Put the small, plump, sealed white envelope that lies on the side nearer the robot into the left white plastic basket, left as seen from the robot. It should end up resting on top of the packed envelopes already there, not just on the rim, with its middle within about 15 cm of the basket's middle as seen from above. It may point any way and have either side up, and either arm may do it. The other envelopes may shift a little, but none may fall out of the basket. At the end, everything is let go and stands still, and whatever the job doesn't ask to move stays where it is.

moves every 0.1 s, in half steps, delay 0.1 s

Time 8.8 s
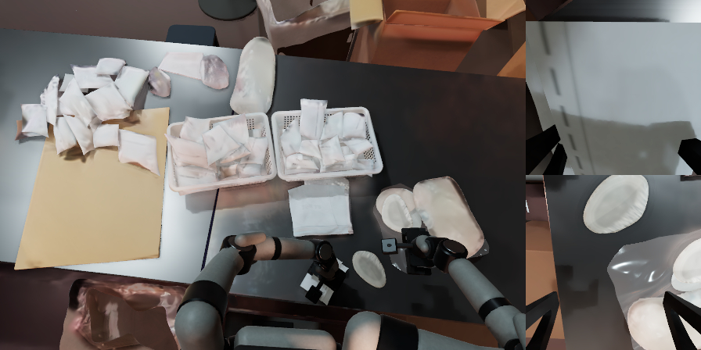C564 R612775315498600499504501600089e614673242 L555827309501600501418500558068e485725304

L502500498500500500492
L502500500500500500495
L500500500500500500495
L500500500500500500506
hold
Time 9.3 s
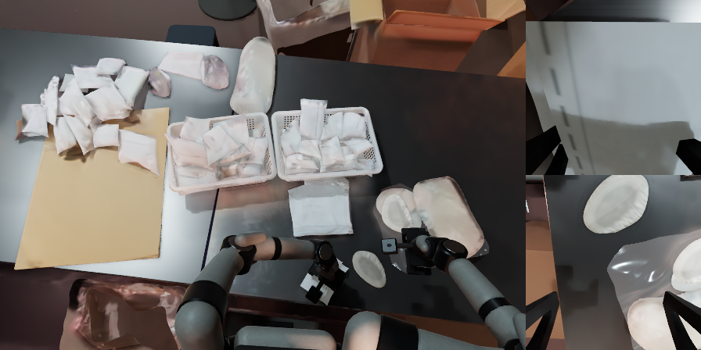C564 R612775315498600499504501600089e614673242 L555826309501600501418501558066e484725304

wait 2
L500488500
L500476500
L496456506502486500500
L487444519504470502500
L476432537506462502500
L466424550508460502500
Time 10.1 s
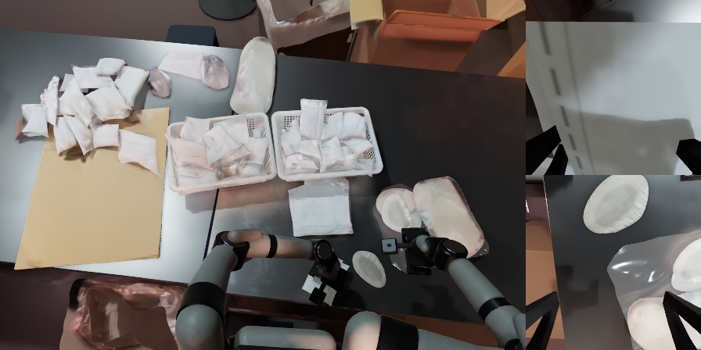C564 R612775315498600499504501600089e614673242 L555818308501600500412500548066e479721306

L457428560508460502500
L451434566508460502500
L447444571508458502500
L447446573508458500500
L449454568508462500500
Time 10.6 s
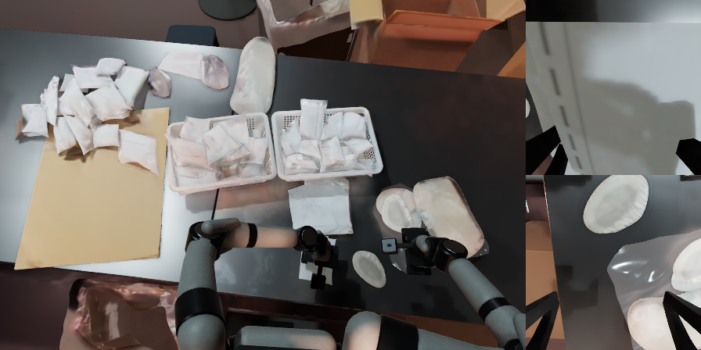C564 R612775315498600499504501600089e614673242 L545802321499600506401499514067e466711308

L451462564506466500500
L462472550504476500500
L464472552506474498500
L462470554506470498500
L464474552506474498500
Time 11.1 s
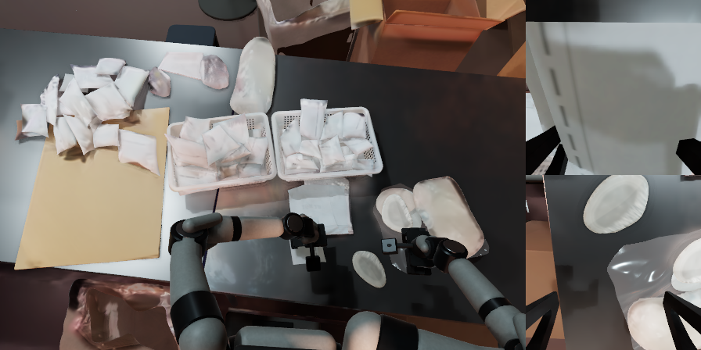C564 R612775315498600499504501600089e614673242 L536795334499600509401500488067e457706307

L460476554506474500500
L460474554506470498500
L464476552506474498500
L462478554506474498500
L459480558506470496500
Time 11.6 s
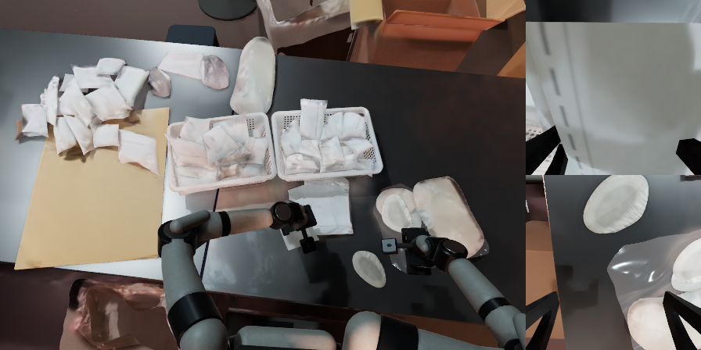C564 R612775315498600499504501600089e614673242 L527790346498599513406502466067e451703306

L463480556506474498500
L455486556504472498500
L457486558506470496500
L459486556506472498500
L456492554506472498500
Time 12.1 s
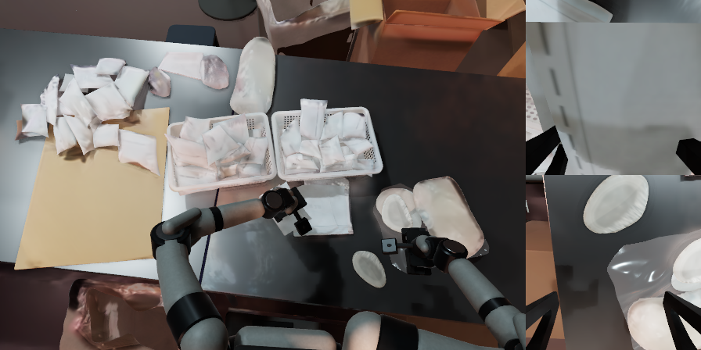C564 R612775315498600499504501600089e614673242 L518786359497599516417506445067e448702305

L459490558506470494500
L460492554506474496500
L454494554506472496500
L457496556506470494500
L460494554506474494500
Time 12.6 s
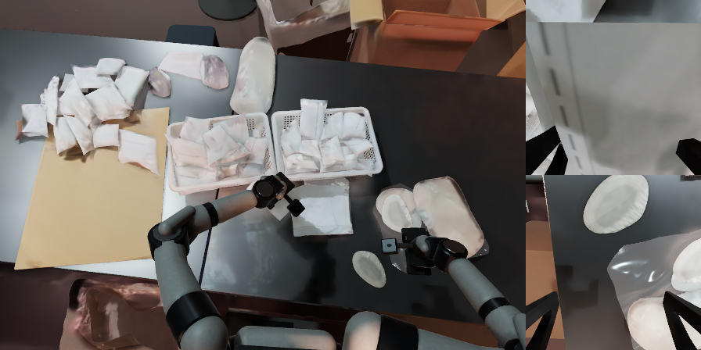C564 R612775315498600499504501600089e614673242 L509784371496598519431511428067e447703305

L458498552506472496500
L461500556506470494500
L462500552506474496500
L468500550506474494500
L467502556506472492500
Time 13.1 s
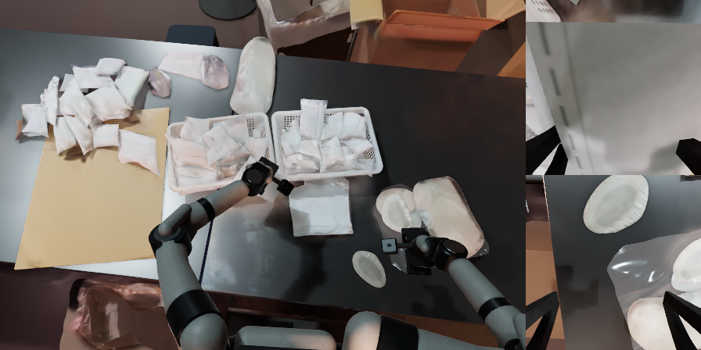C564 R612775315498600499504501600089e614673242 L498784384494597522451516414067e448705306

L466502552506474494500
L462508550506474494500
L468510554508472494500
L468508550506476496500
L470512545506478494500
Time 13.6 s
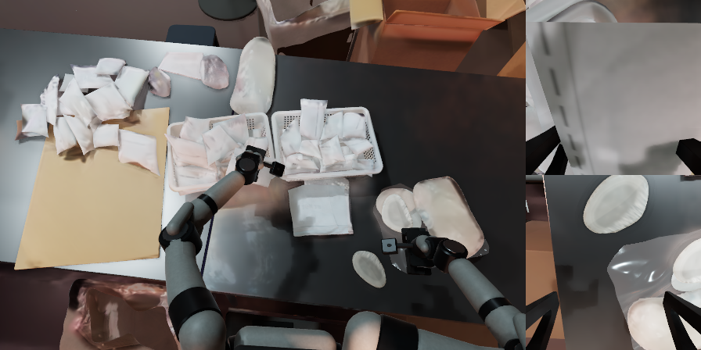C564 R612775315498600499504501600089e614673242 L489785397494597524474522406067e453709308

L474514545508478494500
L476516539506478496500
L489512523504488496500
L497510520504488496500
L493510522506484496500
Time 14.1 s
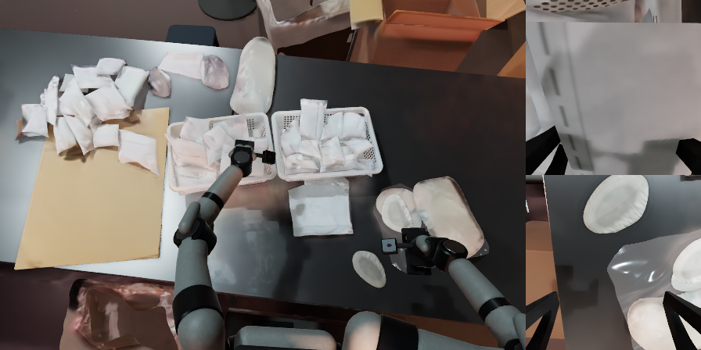C564 R612775315498600499504501600089e614673242 L482789406494596527492526404067e461712310

L491512518506484496500
L495512512504488496500
L495508512502490498500
L496504510502494498500
L502504508504494498500
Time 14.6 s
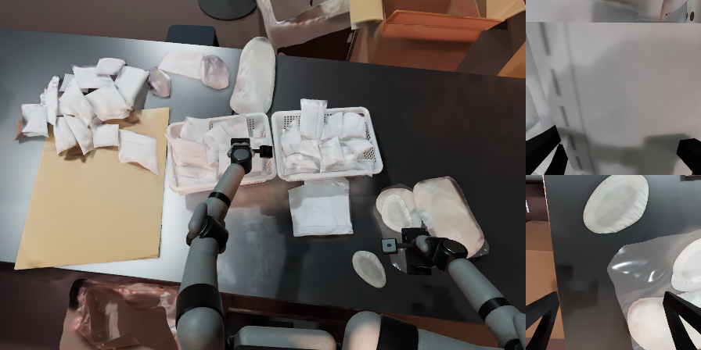C564 R612775315498600499504501600089e614673242 L480791409493596528505529404067e468713311

L500506508504492498500
L494508506504490498500
L494510506504488498500
L494506506504490498500
L498504502
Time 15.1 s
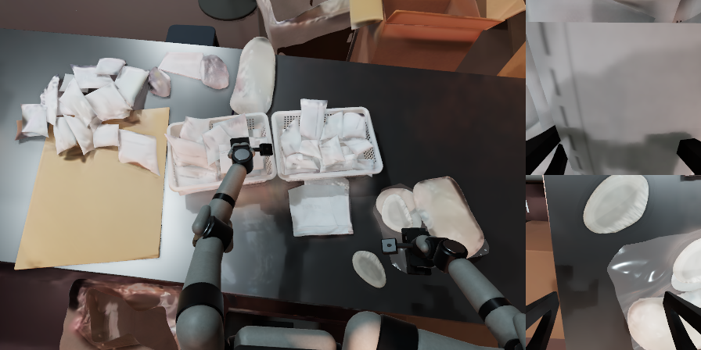C564 R612775315498600499504501600089e614673242 L480792411494595530512531406067e471714312

hold
hold
hold
L498504502
L498508500
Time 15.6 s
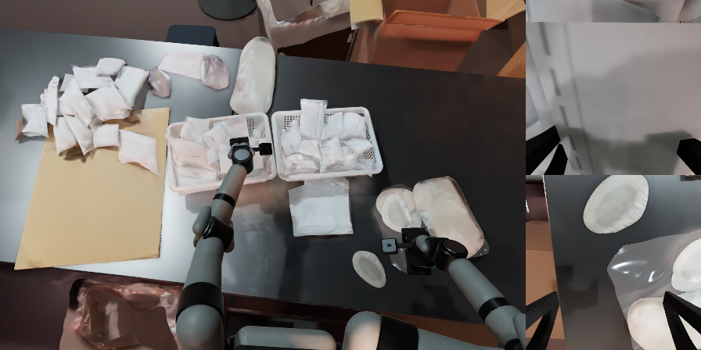C564 R612775315498600499504501600089e614673242 L480793411494595531513532406067e471715312

L498512500
L498510500
L502510500
L504510500
L504512500
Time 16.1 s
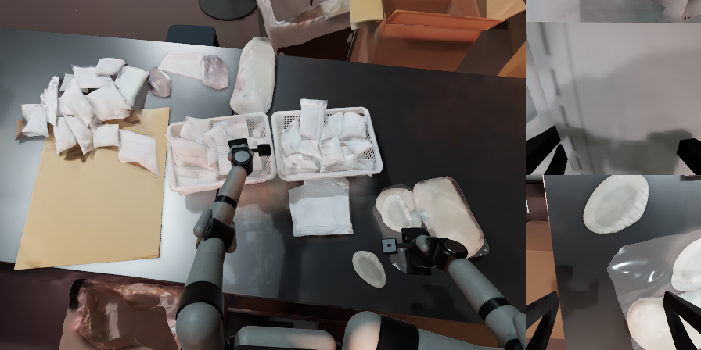C564 R612775315498600499504501600089e614673242 L478795411493595531515532406067e472717311

L504512500
L504512498
L500500500500500500500
L500500500
hold
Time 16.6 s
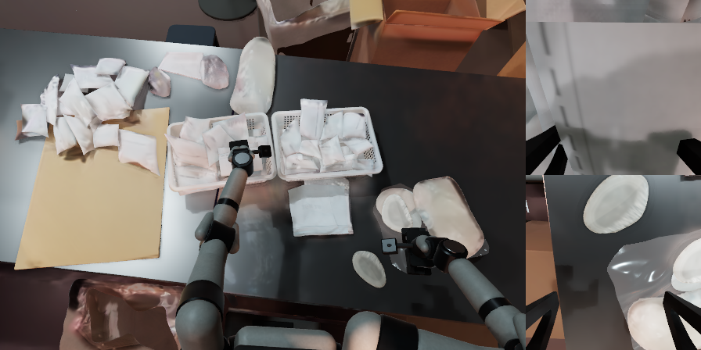C564 R612775315498600499504501600089e614673242 L479797411493595531515532406067e473720311

L502496502
L500496502500502500524
L500496502500502500524
L498496504500500500516
L498496504
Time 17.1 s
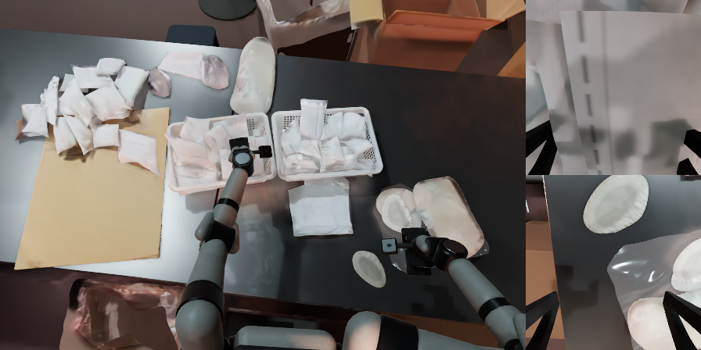C564 R612775315498600499504501600089e614673242 L479797411493595531515532406089e473720311

hold
L504498500
hold
hold
hold
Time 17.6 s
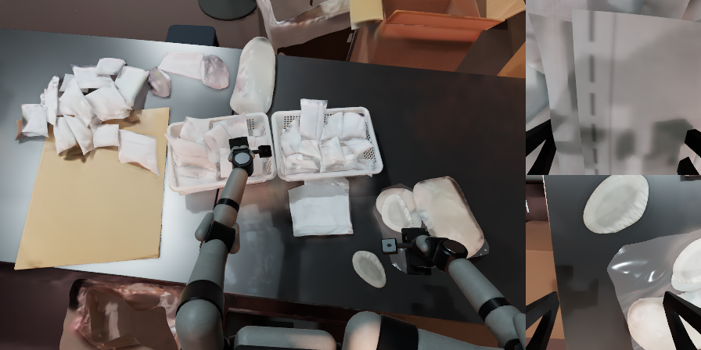C564 R612775315498600499504501600089e614673242 L479797411494595531515532406089e473720311

L500492500
L500486498
L496472498
L484462501
L478454499504496504500
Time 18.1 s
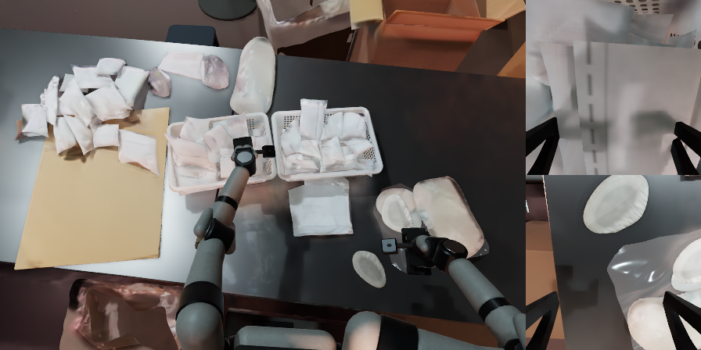C564 R612775315498600499504501600089e614673242 L483794410496595530513530405089e470716311

L480446497
L486434491
L483430483
L482440465
L480450453
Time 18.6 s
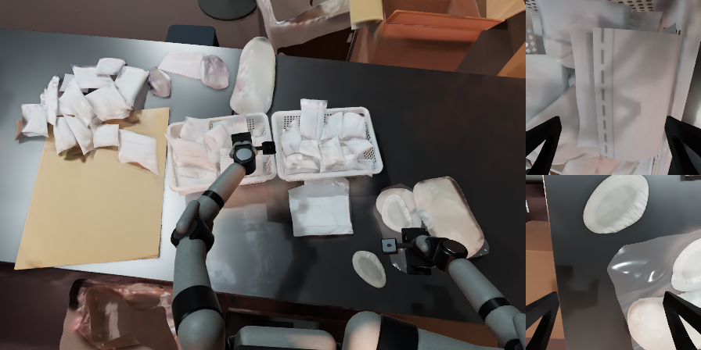C564 R612775315498600499504501600089e614673242 L482781406495595532513532406089e458710309

L480472463
L479486481
L485496489
L493496488
L496494490
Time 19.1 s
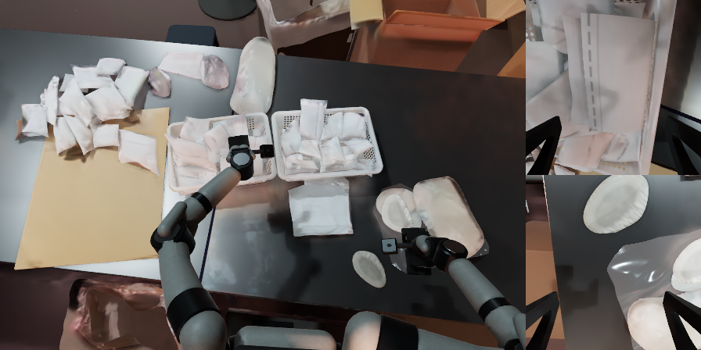C564 R612775315498600499504501600089e614673242 L481775399494595532513532406089e448707306

L492494492
L490496492
L492498494
L494498498
L494498500
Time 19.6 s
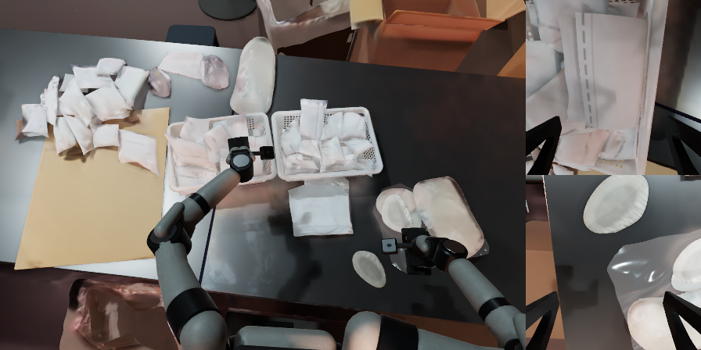C564 R612775315498600499504501600089e614673242 L481775397494595532513532406089e447706306

L494498500
L494500498
L494500498
L496500500
hold
hold
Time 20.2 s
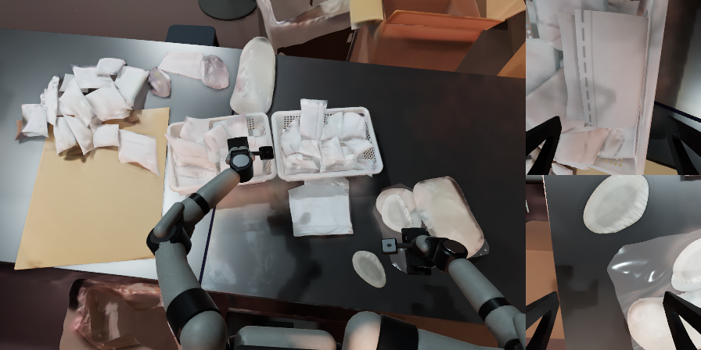C564 R612775315498600499504501600089e614673242 L480775397494595531514532406089e447706306

hold
hold
hold
hold
hold
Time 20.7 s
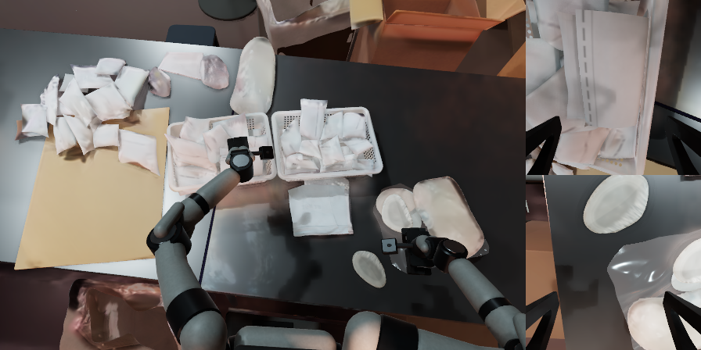C564 R612775315498600499504501600089e614673242 L480775397494595532514532406089e447706306

hold
hold
hold
hold
hold
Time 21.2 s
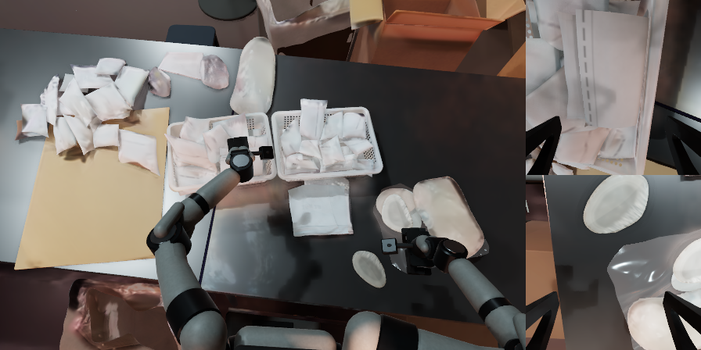C564 R612775315498600499504501600089e614673242 L480775397494595532514532406089e447706306

done
